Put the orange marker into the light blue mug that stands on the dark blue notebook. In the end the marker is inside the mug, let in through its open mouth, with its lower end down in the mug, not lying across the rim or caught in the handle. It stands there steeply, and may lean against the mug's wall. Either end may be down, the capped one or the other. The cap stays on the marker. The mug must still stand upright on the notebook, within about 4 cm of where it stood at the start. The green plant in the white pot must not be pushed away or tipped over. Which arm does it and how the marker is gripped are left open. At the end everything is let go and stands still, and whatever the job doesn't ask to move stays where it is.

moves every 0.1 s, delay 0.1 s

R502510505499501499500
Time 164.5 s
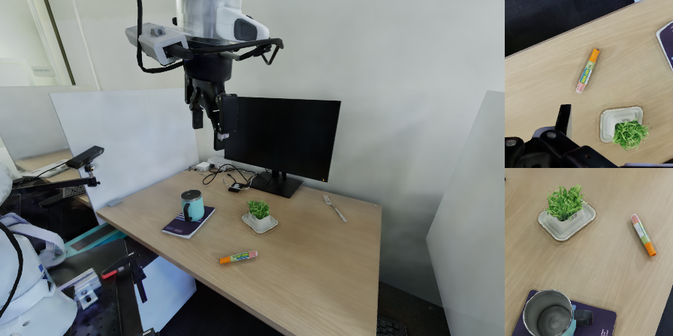C523 R477529348485597521440474576084e372461303

R503520510499503499500
R506532516498505498500
R507540520497507497500
R507543523497508497500
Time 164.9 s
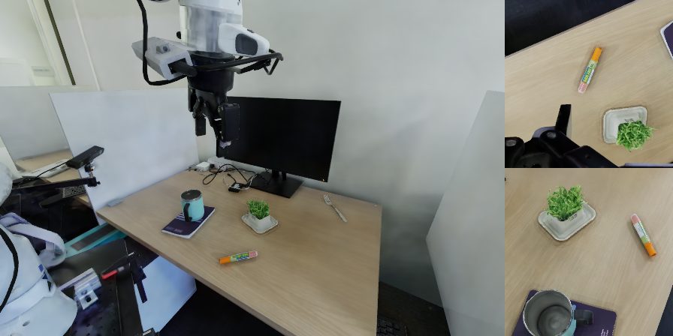C523 R478534350486597520441475577084e372461303

R506544523496508497500
R506544522496508496500
R506543522497508496500
R506543521497508496463
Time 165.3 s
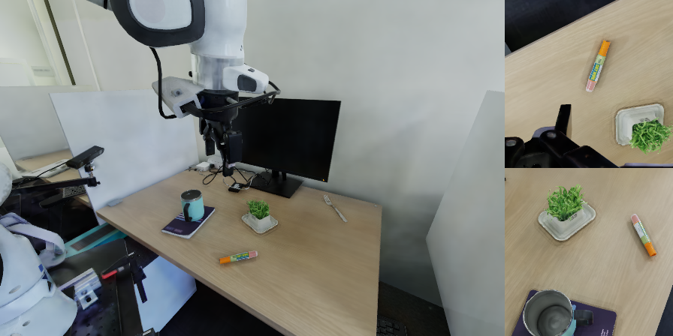C523 R480548356490598518446480582084e375461306

R506543520497508496463
R506543520497508496466
R506544520496508497476
R505545520496509497484
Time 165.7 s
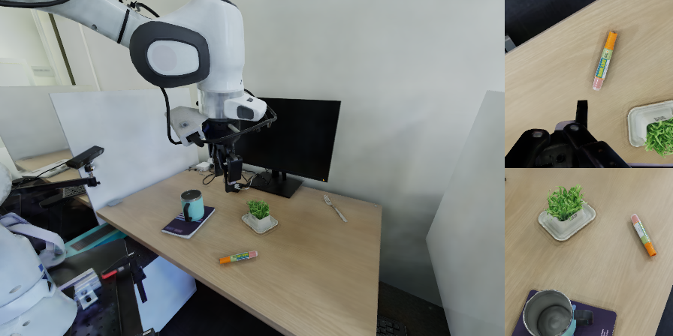C523 R482561362494599515451484586058e379460310

R506544520496509496494
R506545519497508496500
R505545518497508496500
R505545517497508496500
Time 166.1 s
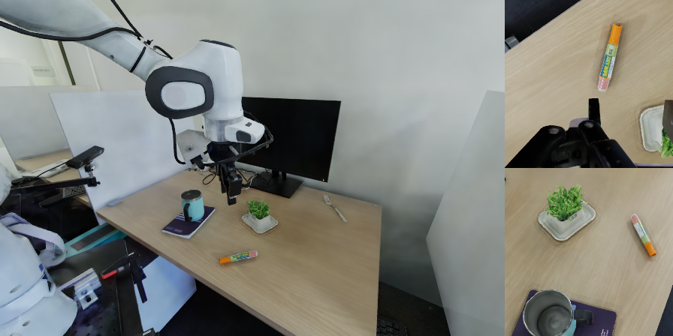C523 R483575368498599512457488590047e385460315

R504546517496508496500
R503546517496508497500
R503546516496508497500
R503547513496508496500
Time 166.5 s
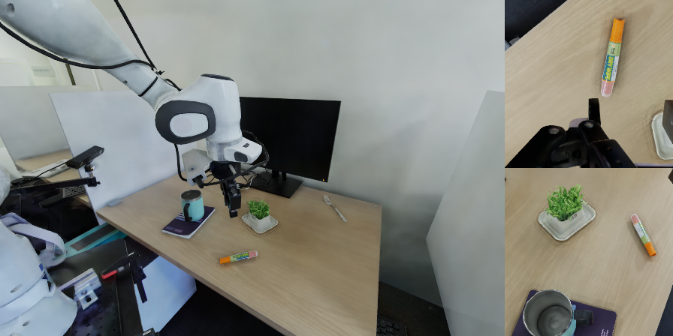C523 R483588373501600509463492593047e392461322

R502545511496507496500
R501541509496506496500
R501534508497505497500
R501527506498505497500
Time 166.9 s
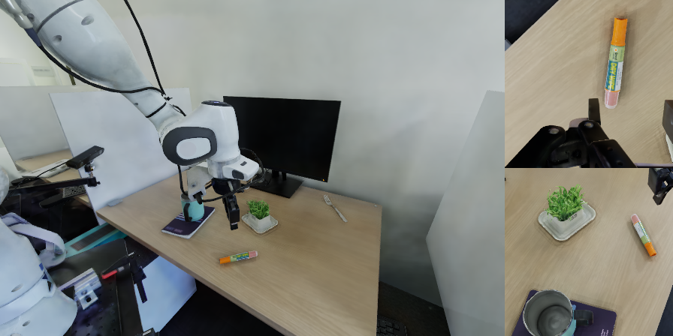C523 R483602376504600506469496595047e399463329

R501521504498504497500
R500517502498504497500
R499514502498503497500
R499512502499503498500
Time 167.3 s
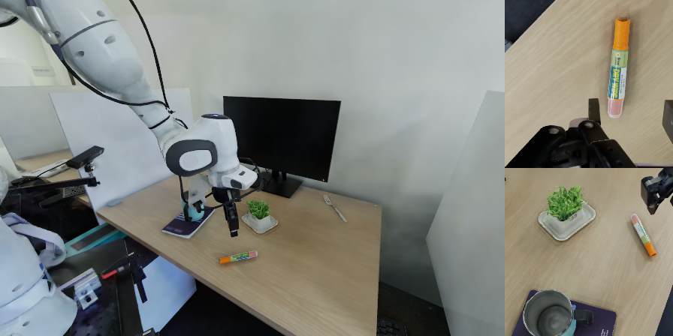C523 R483609377506600504473498596047e404465333

R499510502499502498500
R499509502
R499509502499502498500
R499508501499502498500
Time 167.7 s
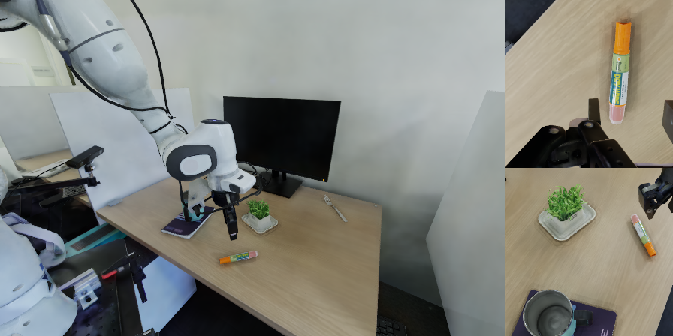C523 R483612377506600503474499597047e405466335

R500506501
R500503501
hold
hold
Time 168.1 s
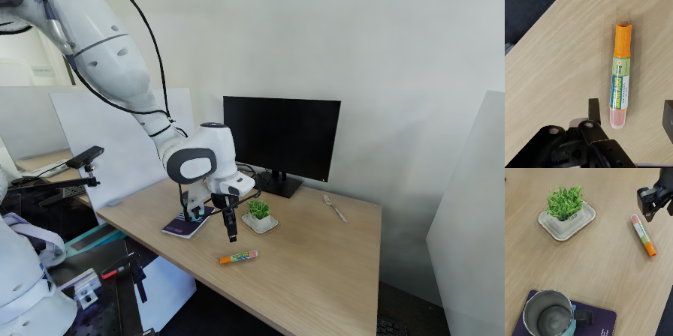C523 R482614377507600502475500597047e406467336

hold
hold
hold
hold
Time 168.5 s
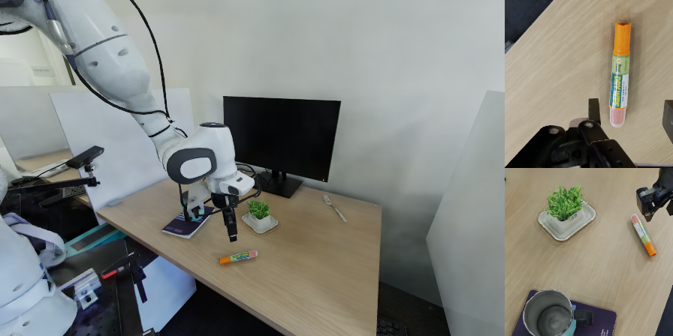C523 R482614377508600502475500597047e406467336

hold
hold
hold
hold
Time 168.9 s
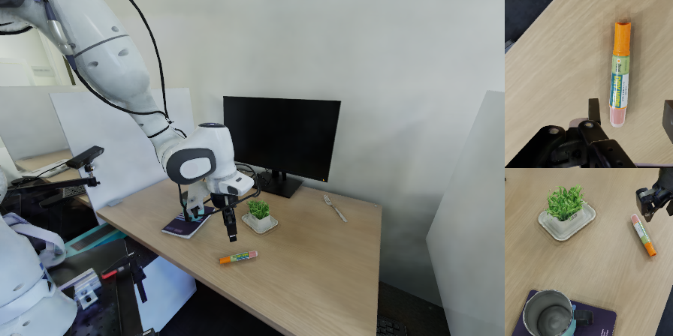C523 R482614377508600502476500597047e406467336

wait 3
R497511500
R494523500
R490537500500500499500
R488547501
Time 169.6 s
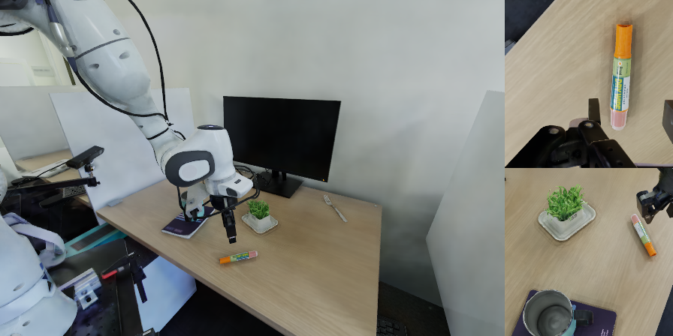C523 R481616377509600502475500597047e408468337

R489547502
R491543503501501500500
R493537503
R494531503
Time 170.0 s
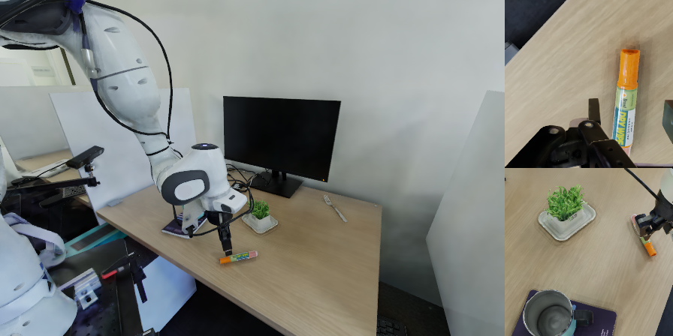C523 R478628376510599501474501597047e414472343

R496526502
R497521501
R499517501
R500514501
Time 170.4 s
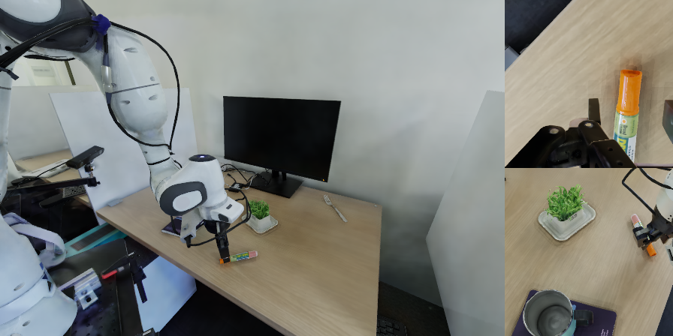C523 R476635376511599501474501597047e418476347

R500512502
R500512502
R500513502
R500513502
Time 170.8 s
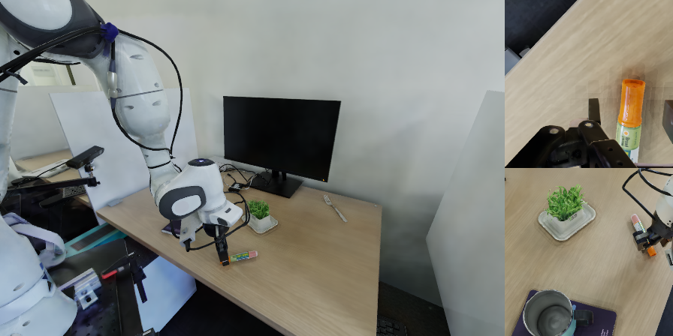C523 R475638376511599502474501597047e419478349

R501511502
R502508503
R503506503
R503505503
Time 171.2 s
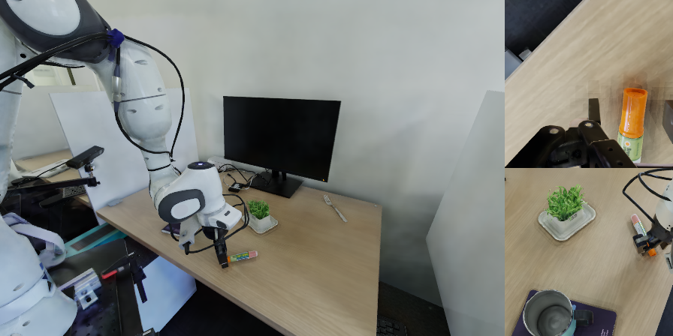C523 R474640376511599502474501597047e421479349

R503504503
R503504503
R503504503
R503503501
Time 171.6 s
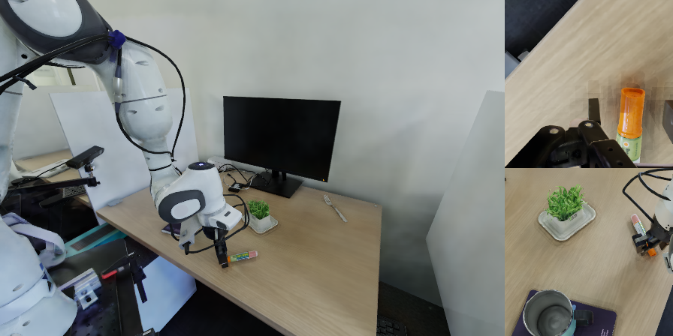C523 R475640377510599502476500597047e421479349

R502502500
hold
hold
hold
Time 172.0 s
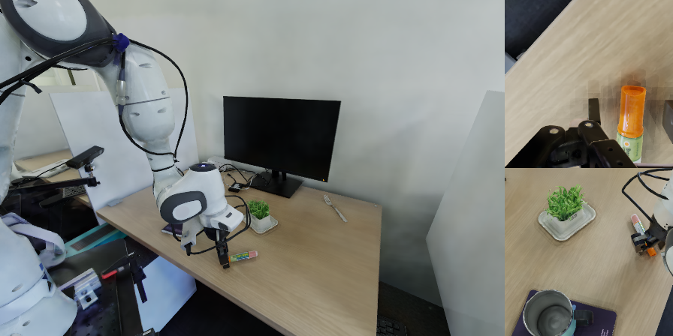C523 R475641377510599503476500597047e422480349

hold
hold
R499499500500501500460
R499499500500501500460
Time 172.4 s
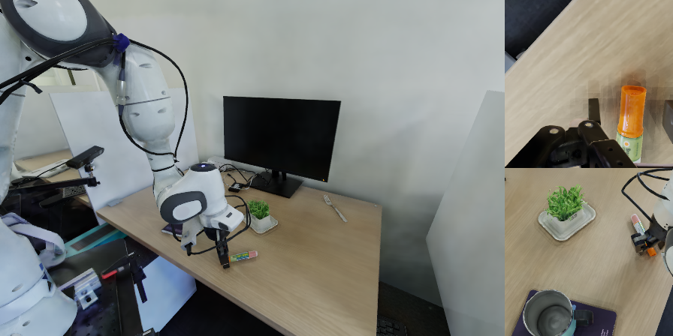C523 R475641377510599503476500597045e422480349

R499499500500500500460
R499499500500500500466
R499499500500500500475
R499499500500500500482
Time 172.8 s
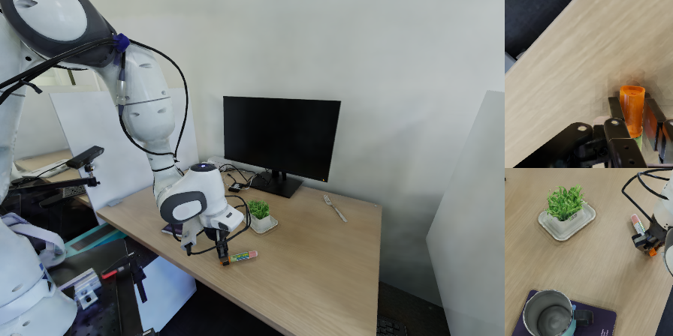C523 R475641377510599503476500597018e422480349

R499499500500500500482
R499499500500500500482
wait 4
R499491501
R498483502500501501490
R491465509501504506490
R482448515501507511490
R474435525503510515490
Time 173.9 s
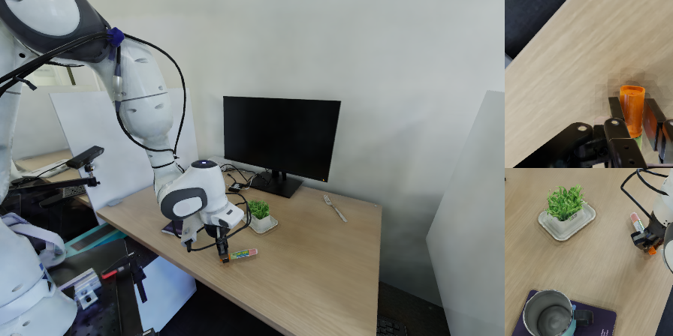C523 R475638378507600503477499597018e419478347

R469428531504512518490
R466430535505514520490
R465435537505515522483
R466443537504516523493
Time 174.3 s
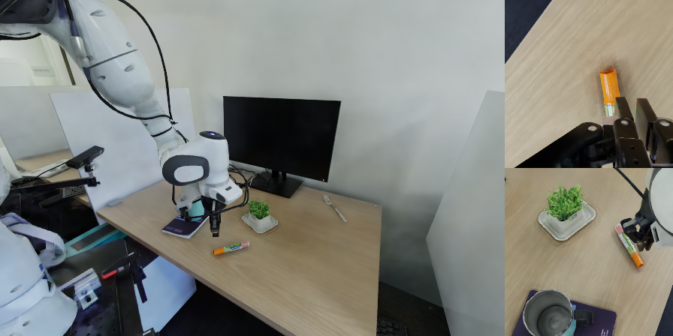C523 R465619389490599508488491599004e408468339

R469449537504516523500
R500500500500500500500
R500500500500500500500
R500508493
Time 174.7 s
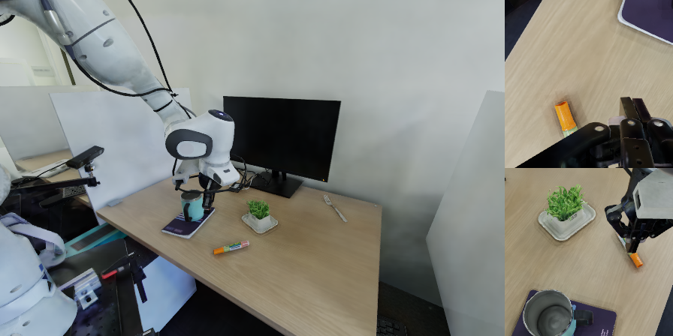C523 R459607398477596514498485599000e402465335

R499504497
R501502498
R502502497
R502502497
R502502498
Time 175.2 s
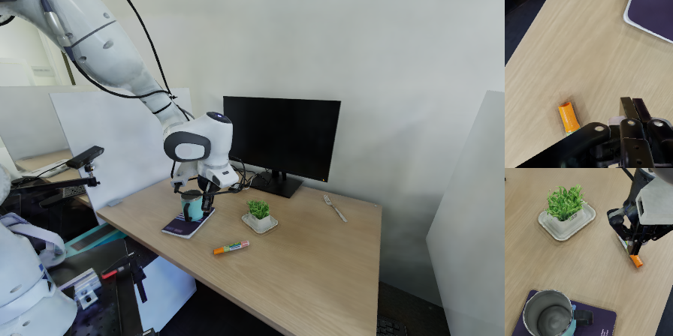C523 R458607397477596514498486599000e402465335

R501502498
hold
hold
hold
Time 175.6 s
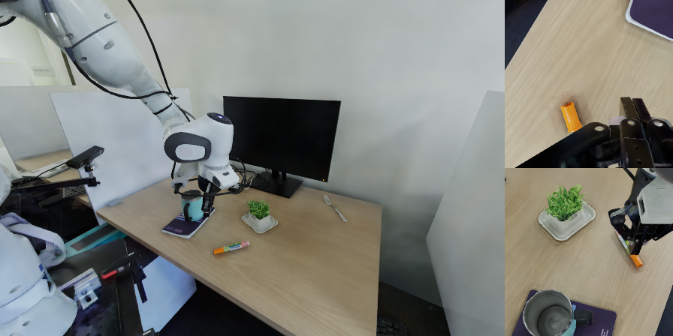C523 R458608396477596513499486599000e402465335

hold
hold
hold
R507506498499497497540
R512513494498495493540
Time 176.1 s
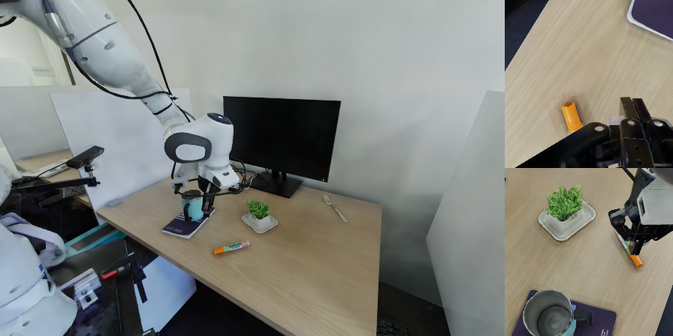C523 R458608396477596513498486599001e403466336

R519525490497491488540
R524534488497489485535
R522542486496487483526
R519546485496486482518
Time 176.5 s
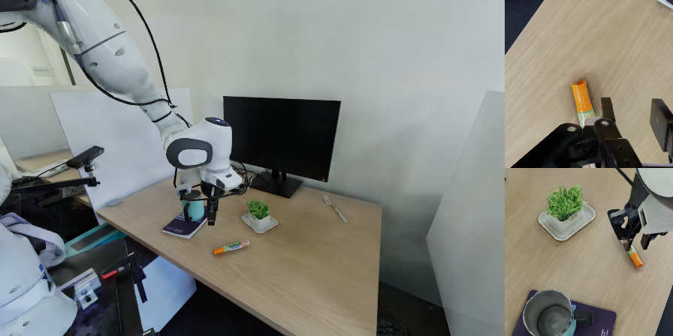C523 R464614393486599507487491599033e406467338

R514548486497486481509
R509546489497487483500
R503534494498491487500
R500528497500495492500
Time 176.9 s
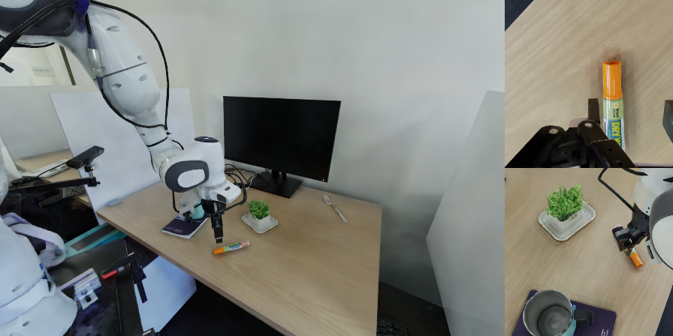C523 R468628389502600502472499596047e412472344

R500522498501498494500
R501519497501500496500
R501517496501500496500
R500514497501500497500
